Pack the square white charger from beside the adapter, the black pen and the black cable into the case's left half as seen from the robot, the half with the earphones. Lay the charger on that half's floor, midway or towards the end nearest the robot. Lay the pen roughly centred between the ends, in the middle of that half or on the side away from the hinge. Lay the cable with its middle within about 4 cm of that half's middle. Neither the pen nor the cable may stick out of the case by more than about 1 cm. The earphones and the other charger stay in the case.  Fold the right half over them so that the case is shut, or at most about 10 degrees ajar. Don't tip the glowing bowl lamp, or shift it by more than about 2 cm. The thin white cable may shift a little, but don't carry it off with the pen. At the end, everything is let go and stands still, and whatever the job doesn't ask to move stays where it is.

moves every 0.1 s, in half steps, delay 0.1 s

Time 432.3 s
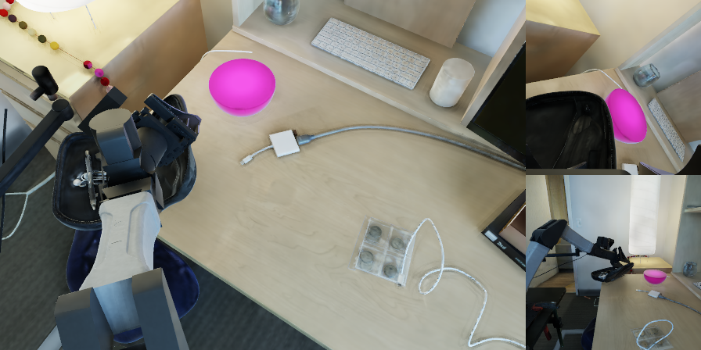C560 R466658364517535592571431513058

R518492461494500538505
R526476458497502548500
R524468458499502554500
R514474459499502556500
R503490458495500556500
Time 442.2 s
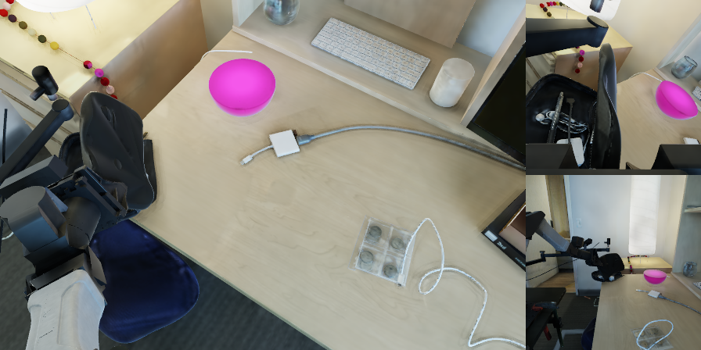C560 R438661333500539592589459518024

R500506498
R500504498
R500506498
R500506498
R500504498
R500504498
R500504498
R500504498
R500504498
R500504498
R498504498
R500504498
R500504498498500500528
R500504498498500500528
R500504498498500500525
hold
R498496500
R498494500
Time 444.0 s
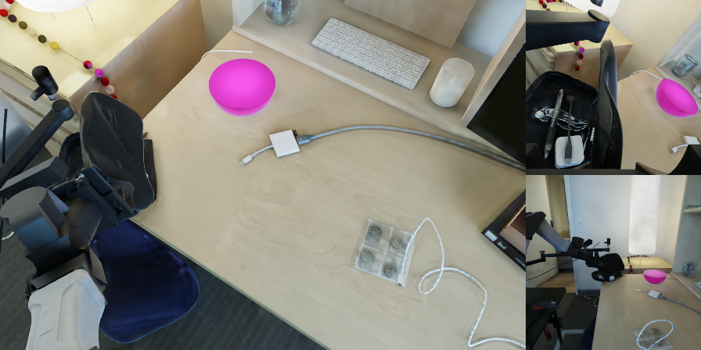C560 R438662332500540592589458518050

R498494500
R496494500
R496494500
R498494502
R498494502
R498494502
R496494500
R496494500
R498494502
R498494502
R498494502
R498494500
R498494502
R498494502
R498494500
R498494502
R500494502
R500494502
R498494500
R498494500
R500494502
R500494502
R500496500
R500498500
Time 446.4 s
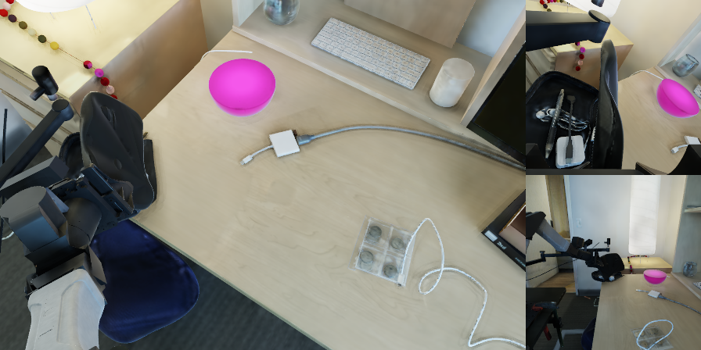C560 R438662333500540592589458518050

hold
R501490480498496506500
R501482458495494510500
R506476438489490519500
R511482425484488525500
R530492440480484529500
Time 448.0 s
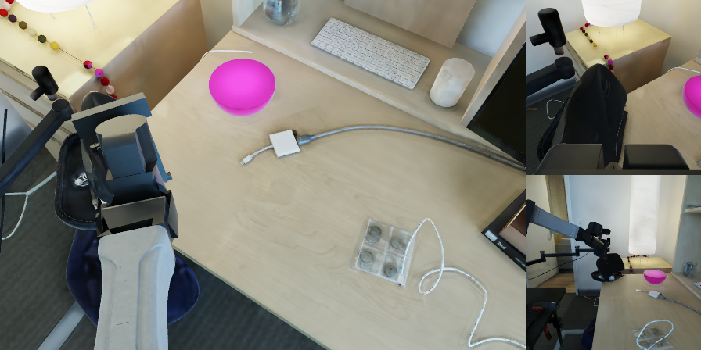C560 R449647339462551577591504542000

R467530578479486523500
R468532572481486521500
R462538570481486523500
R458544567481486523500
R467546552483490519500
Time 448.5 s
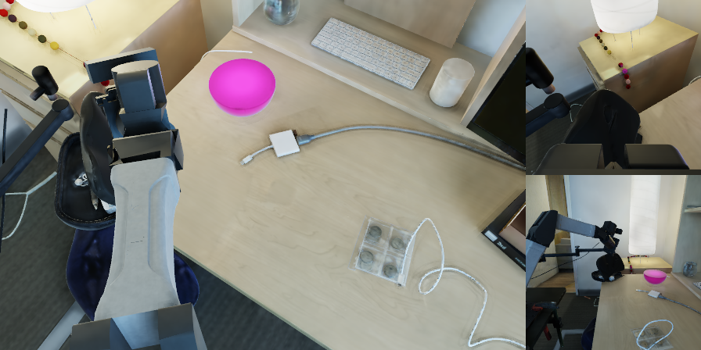C560 R442646355448550569585520549000

R463558522483494515500
R462560502485496513500
R460560496487498513500
R466564494489498511500
R467580486485498509500
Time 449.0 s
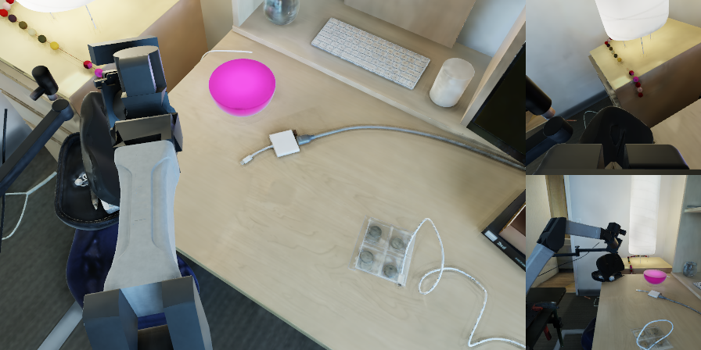C560 R437646361442546567581528551000

R471594480478498507500
R477590481478498507500
R479582485482498507500
R481584485482498505500
R479590483480498505500
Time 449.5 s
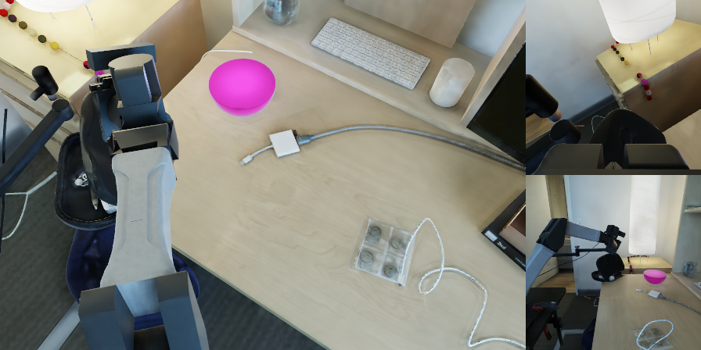C560 R432648361438542567579534551000

R479588483480498505500
R483586483482498503500
R487586485482498499500
R491582485482498497500
R491580485482498497500
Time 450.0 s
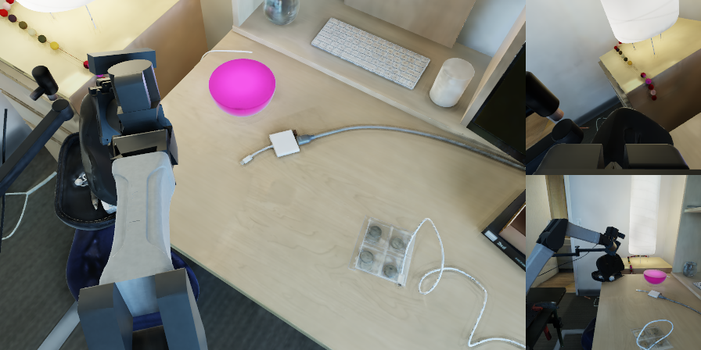C560 R430649360437540566577537551000

R491580485482498497500
R491580487482498497500
R493576486484498497500
R495560488488498499500
R498530494494500498500
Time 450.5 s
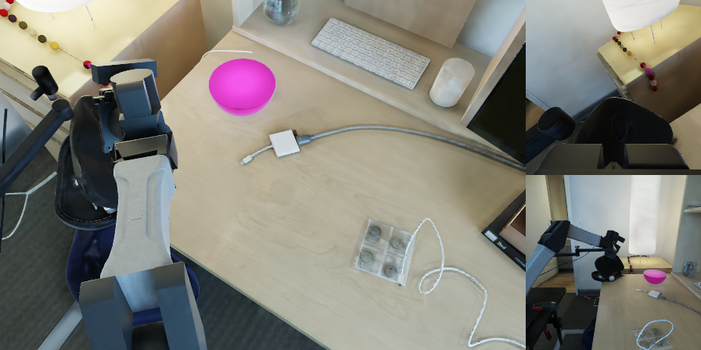C560 R430657359437545563577540549000

hold
R500488504
R502486504
R500486504
R500486504
R502488504
R502488504
R502488504
R502488504
R500488504
R500488504
R500488502
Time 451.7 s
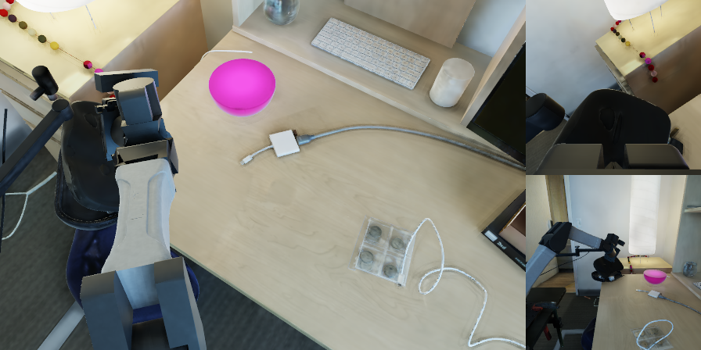C560 R429661358437547562578541548000

R500488502
R500488502
R500490502
R500490502
R490508499499500512500
R478528497497500520500
R465552480488498529500
R458574461478496529500
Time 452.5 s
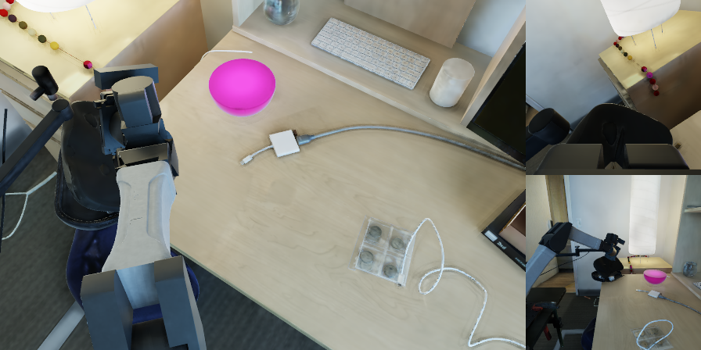C560 R428658361435538566576541550000

R466570462475494522500
R472576466473494524500
R476580473476494526500
R484588475475496520500
R488602471471496512500
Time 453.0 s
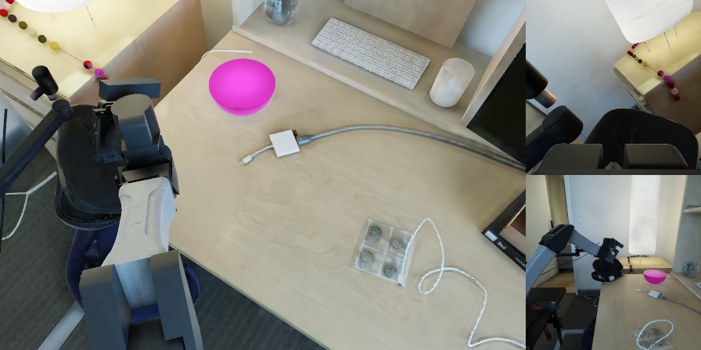C560 R422659359429526566567553551000

R488598473472496508500
R489592477476494505500
R487590477478494505500
R491588477480496503500
R493588476480496501500
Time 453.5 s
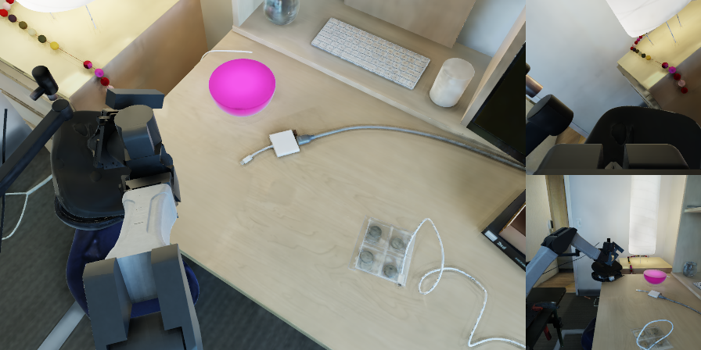C560 R420664358427524564563560549000

R493590478480496499500
R495588480482496499500
R497584480482496497500
R499578480482498497500
R501574480484498497500
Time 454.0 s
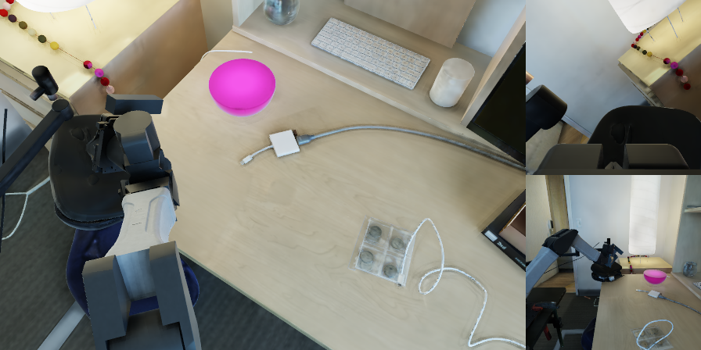C560 R418666358427524564562561549000

R501572482484498497500
R501572482484498497500
R501562484486498499500
R503546488488498499500
R502520494
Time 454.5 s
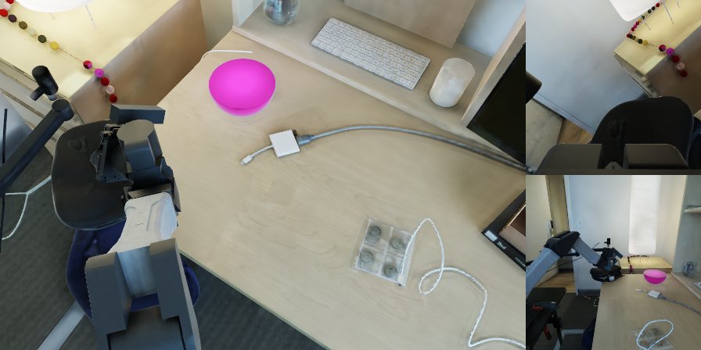C560 R418675355427529562563563546000

R500494500
R500492500
R500494500
R500494500
R500492500
R500492500
R500492502
R500482502504498500500
R500472504506500502500
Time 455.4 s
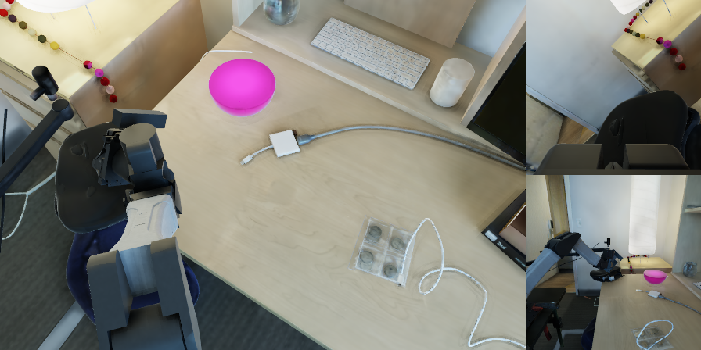C560 R418676355426530561563564545000

R500462504508500502500
R500452506510500501500
R502434504512500503500
R502414504516500503500
R523412489517506491514
R545410475517510481510
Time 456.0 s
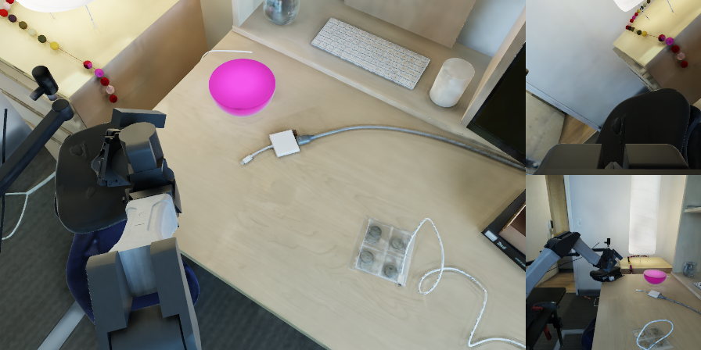C560 R418675353426531559562565544000

R562416466518514471520
R572424468522518465506
R567440482522518469506
R573450481520520465510
R581458475516520461512
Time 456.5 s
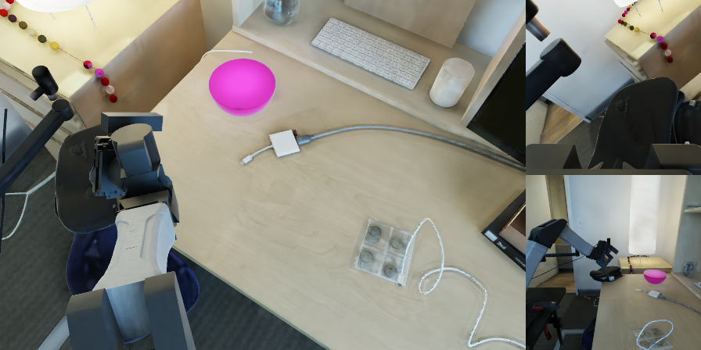C560 R426667342433543561573554542024

R571460480516518467505
R573450481520518465509
R579452473518520461511
R569456480516518467505
R569454480518518465510
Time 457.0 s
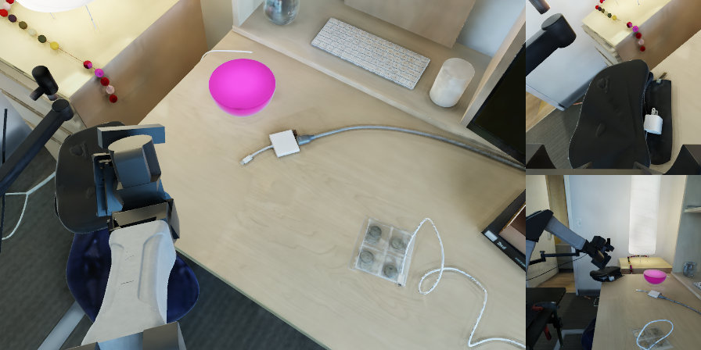C560 R436666333446556563584539537045

R572458470516518461512
R564464472514516465505
R561460480516514467509
R557462482516514469511
R553468479514512471505
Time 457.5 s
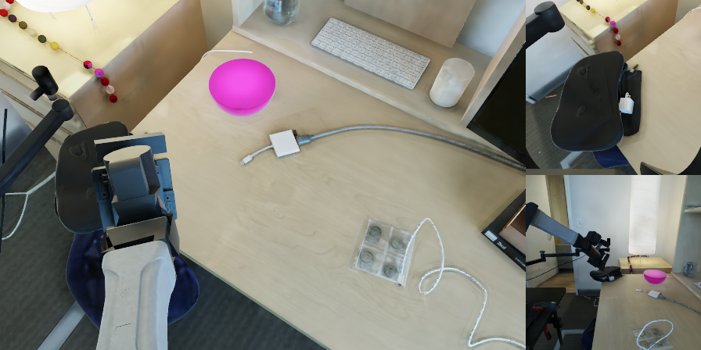C560 R446662325462564567592522532061

R547468483515510475500
R535468490513508479500
R531470490511508481507
R528472492511508485506
R526472492513506485500
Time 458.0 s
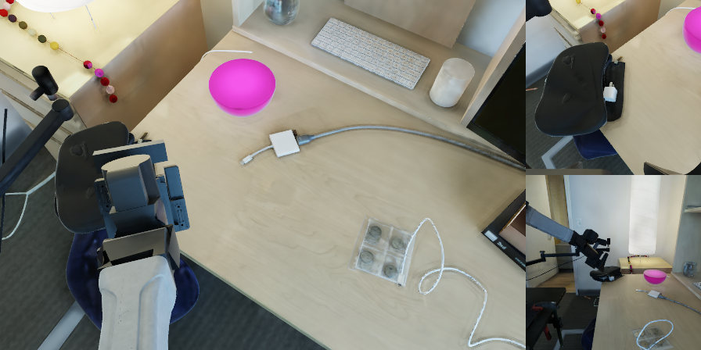C560 R453661320473568568596510528071

R524472493513506485500
R524472493511506485500
R524470493511506487500
R520472497511506489500
R516472499511504491500
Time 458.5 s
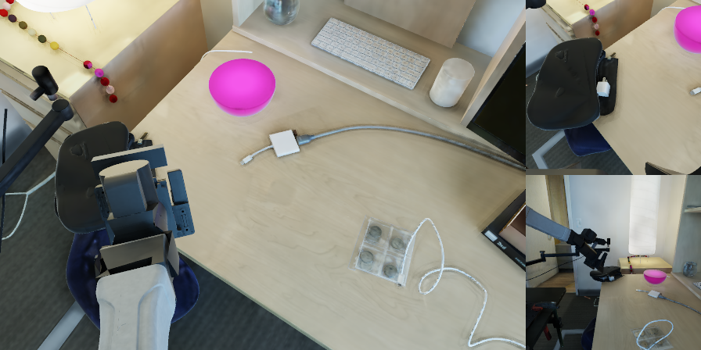C560 R456661318478569569596505526072

R512474501512504493500
R510476501512504493500
R510474501512504493500
R508474504512504495500
R506476506510502497500
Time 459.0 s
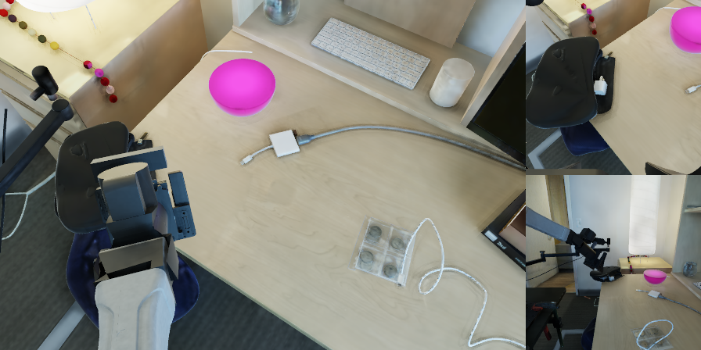C560 R457660317480569570597502525072

R504484506508502498500
R504496502
hold
hold
hold
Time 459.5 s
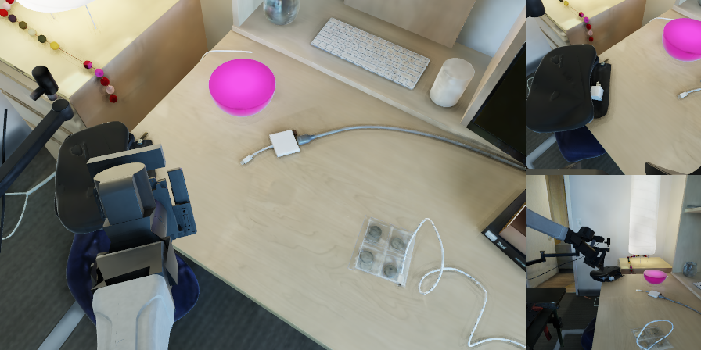C560 R458657318482566572597500524072

hold
hold
hold
hold
hold
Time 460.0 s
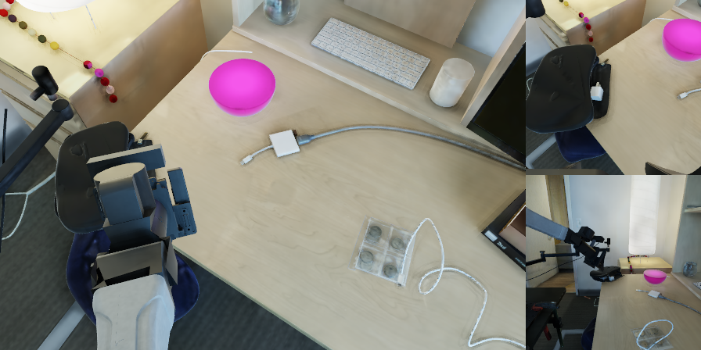C560 R458657318482566573597500524072

hold
hold
hold
hold
hold
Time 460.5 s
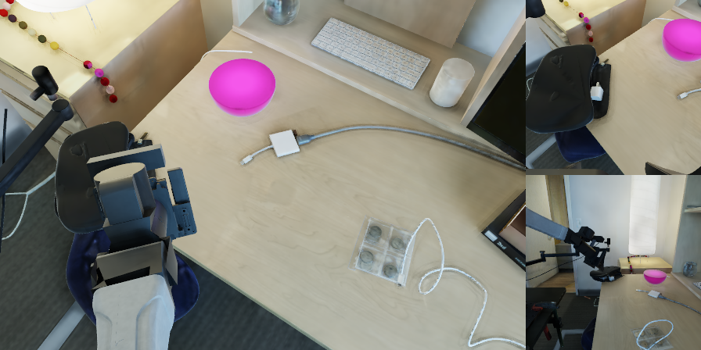C560 R458657318482566573597500524072

hold
hold
hold
hold
hold
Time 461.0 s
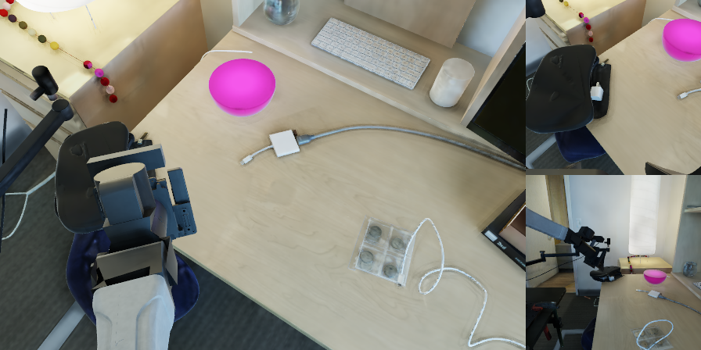C560 R458657318482566573597500524072

done
